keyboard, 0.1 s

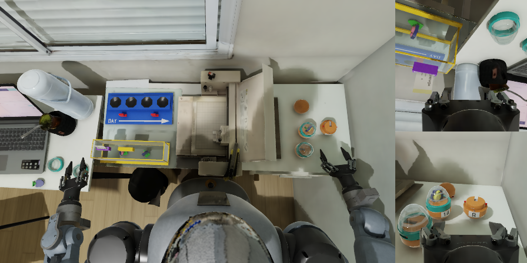R 508 945 134, -9 42 90, 100 -1 10, 82. L -503 849 79, -23 44 87, -95 9 -29, 48. Camera 1002, -4 97 22, 100 5 0

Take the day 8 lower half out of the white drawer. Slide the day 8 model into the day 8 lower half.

R> w2 x1 L> a4 f1 s1 q1 l1
